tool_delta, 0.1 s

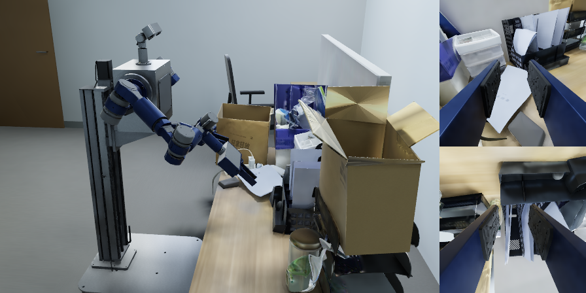R 134 707 1542, 71 70 0, 9 -8 99, 34. L 25 699 1991, 89 17 -43, -46 16 -88, 31. Camera 940, 0 34 94, 100 0 0

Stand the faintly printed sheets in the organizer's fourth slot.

done
